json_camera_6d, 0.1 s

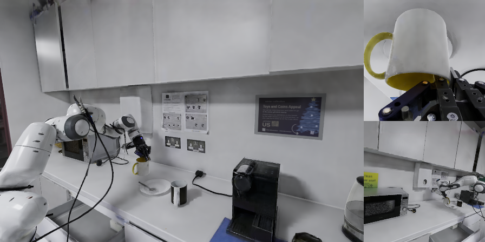R -223 256 1172, 48 85 -24, 62 -13 78, 10. Camera 551, -2 -99 -13
{"arm": {"position": [-0.223, 0.256, 1.172], "rotation": [-0.625, 0.518, 0.584, 0.617, -0.131, 0.776], "gripper": 0.010}}

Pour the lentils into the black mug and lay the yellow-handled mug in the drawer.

{"arm": {"position": [-0.184, 0.223, 1.143], "rotation": [-0.551, 0.375, 0.746, 0.768, -0.122, 0.628], "gripper": 0.000}}
